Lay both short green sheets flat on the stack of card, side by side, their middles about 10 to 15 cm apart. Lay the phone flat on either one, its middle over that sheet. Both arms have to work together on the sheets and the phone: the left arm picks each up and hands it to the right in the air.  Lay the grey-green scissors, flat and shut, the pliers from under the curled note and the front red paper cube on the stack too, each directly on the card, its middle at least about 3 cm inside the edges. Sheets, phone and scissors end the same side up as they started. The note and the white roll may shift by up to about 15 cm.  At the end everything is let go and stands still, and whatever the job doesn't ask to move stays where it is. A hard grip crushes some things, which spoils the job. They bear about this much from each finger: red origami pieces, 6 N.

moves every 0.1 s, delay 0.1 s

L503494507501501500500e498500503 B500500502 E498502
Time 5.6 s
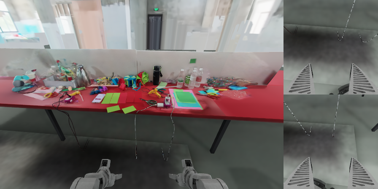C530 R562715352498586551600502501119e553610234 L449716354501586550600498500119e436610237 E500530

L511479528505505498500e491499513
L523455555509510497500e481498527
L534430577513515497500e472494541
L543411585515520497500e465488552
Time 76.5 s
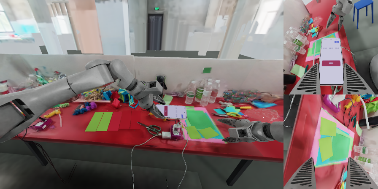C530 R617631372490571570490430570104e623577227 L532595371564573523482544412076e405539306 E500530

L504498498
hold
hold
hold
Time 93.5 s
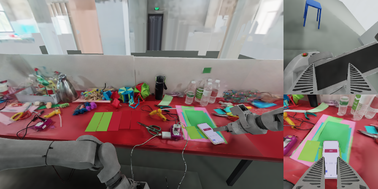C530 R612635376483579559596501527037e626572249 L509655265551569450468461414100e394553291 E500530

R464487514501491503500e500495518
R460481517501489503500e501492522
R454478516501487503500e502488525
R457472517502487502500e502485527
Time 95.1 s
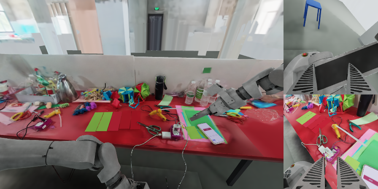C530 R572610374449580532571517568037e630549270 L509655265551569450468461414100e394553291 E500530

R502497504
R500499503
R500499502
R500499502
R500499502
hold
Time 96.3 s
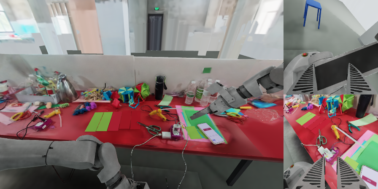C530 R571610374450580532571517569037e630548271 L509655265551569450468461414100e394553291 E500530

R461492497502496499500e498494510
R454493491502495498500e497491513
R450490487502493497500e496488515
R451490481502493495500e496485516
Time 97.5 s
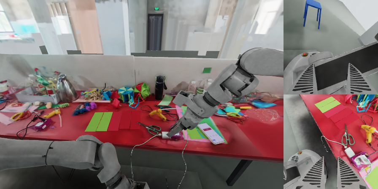C530 R534610346463590523555501583037e627532283 L509655265551569450468461414100e394553291 E500530

R502498494500498497500e499495502
R502500497
R502501498
R501501498
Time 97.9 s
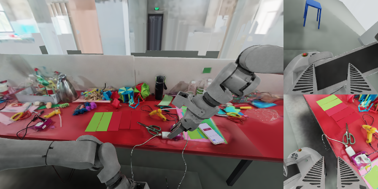C530 R534609345464590523554501584037e626531283 L509655265551569450468461414100e394553291 E500530

R502501498
R502501498
hold
hold
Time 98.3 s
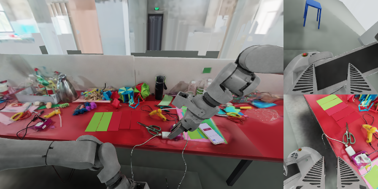C530 R534610345464591522554501584037e626531284 L509655265551569450468461414100e394553292 E500530

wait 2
B505500500
B510501501
B515503501
B518504500
B520506500
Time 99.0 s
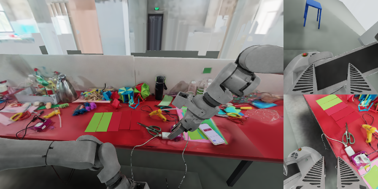C530 R535610346465591522554501584037e626531284 L509655266551569450468461414100e394553292 E500530

B520507501
B520508501
B520508501
B520509501
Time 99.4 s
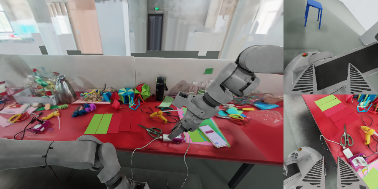C529 R539611349464591522553501585037e632531289 L515656269552569450469461413100e400553294 E500530

B520509500
B521509500
B521509501
B521508501
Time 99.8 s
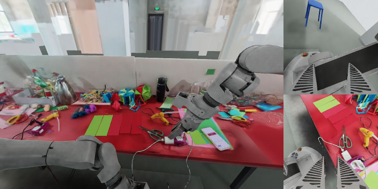C530 R536608347465591522554501584037e628529286 L511653267551569449468461414100e396551294 E500530

B520508501
B520508501
B520508501
B520509501
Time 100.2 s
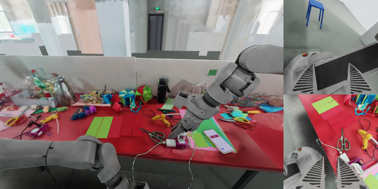C530 R536609348465591522554501584037e628530286 L511655268551569449468461414100e396552295 E500530

B520509501
B520509501
B520509501
B520508501
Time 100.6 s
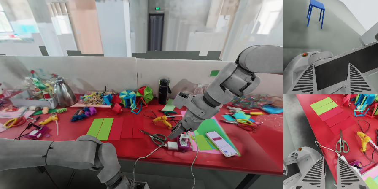C529 R534609347465591523555501583037e625529284 L508654268551569449467461414100e393551295 E500530

B521508501
B521508501
B521508501
B520509501
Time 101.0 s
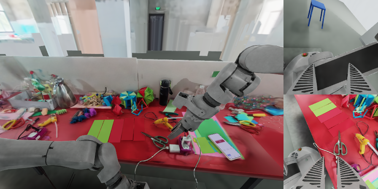C529 R533609346464591522554501584037e625530285 L508654267551569450469461414100e393552293 E500530

B520509501
B520509500
B520509500
B520508501
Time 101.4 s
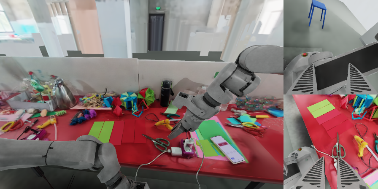C530 R535610346464591522554501584037e627531285 L510655266552569450469461414100e395553292 E500530

B520508501
B520508501
B521509501
B521509501
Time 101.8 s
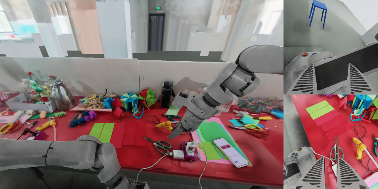C530 R536611346465591522554501584037e627532285 L510656267551569449468461414100e395554294 E500530

B521509501
B521509501
B520508501
B520508501
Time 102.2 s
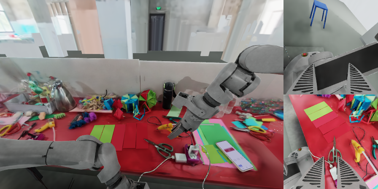C529 R538607343464591522554501584037e630528282 L513652263551569450469461414100e397550289 E500530

B520508501
B520509500
B520509501
B516507501
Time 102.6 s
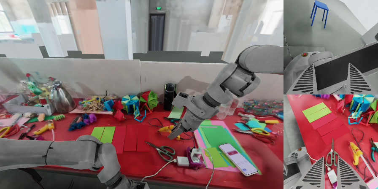C529 R533610351464591522553501585037e625531291 L508655272552569450469461413100e393553297 E500530

B511505500
B507504500
hold
hold
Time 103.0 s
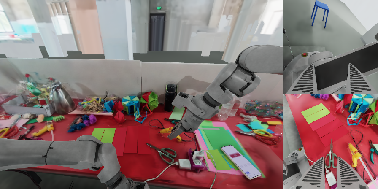C531 R535609345465591523556501583037e626530282 L508654266550569449467461414100e394552294 E500530

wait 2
R500510503500501501500e501503499
R500535509e500511498
R499563510500502501500e499518499
R499579503e499521498
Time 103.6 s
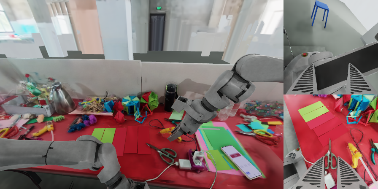C531 R536622347465591524557500582037e626533281 L508654265550569449467461414100e394552294 E500530

R499574496500499501500e499519497
R498550493e499513498
R497521495e499506500
R499506500
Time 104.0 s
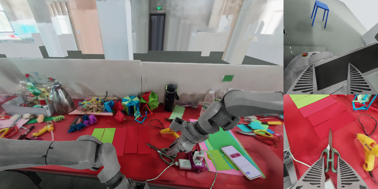C531 R536643345464591523556501583037e626538280 L508654265550569449467461414100e394552294 E500530

R500502502
hold
hold
hold
hold
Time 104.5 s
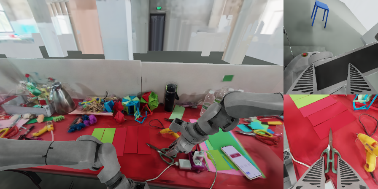C531 R536643345464590523556501583037e626539280 L508654265550569449467461414100e394552294 E500530

hold
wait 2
R497505501500501499500
R494509502500503499500
R494513499
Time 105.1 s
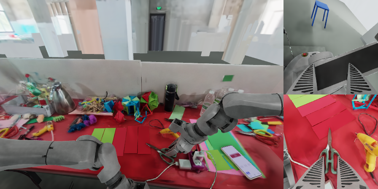C531 R535645346466591525558500582037e625540281 L508654265550569449467461414100e394552294 E500530

R496514498
R499513498
R500509499
R500506500
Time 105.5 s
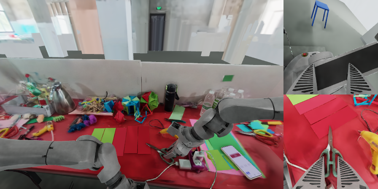C531 R534650346466591524558500581037e624541282 L508654265550569449467461414100e394552294 E500530

R499502500500500501462
R499501499500500501462
R500500499500500500475
R500500498499500500475
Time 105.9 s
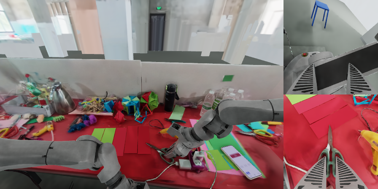C531 R534650347465590525558500581025e624541282 L508654265550569449467461414100e394552294 E500530

R500500498499500500475
R500494498
R500488498
R500483499
R499481501
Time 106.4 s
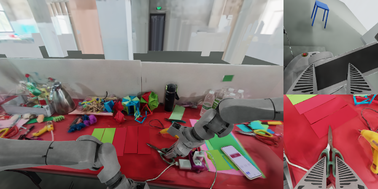C531 R534648345465591524558501581025e624540282 L508654265550569449467461414100e394552294 E500530

R499481502
R500481502
R500483502
R499489502
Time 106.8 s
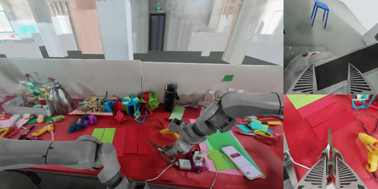C531 R535642346465591524558501581025e625538281 L508654265550569449467461414100e394552294 E500530

R499494502
R499496501
R499496501
R499496501
R500496501
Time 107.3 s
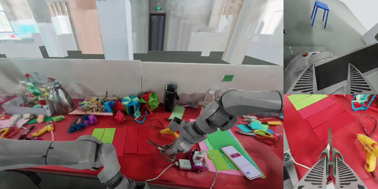C531 R534641346465591524558501581025e625538281 L508654265550569449467461414100e394552294 E500530

R500498501
hold
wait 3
R505491504500502501490e502496496
R515467515498508505490e508487486
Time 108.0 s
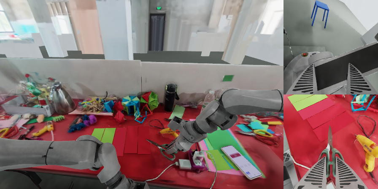C531 R535639347465590524559501581025e626536279 L508654265550569449467461414100e394552294 E500530

R523439525496515511490e513481475
R523418532497518516490e514481467
R515415528499515518490e512487467
R508436519501510514490e508493476
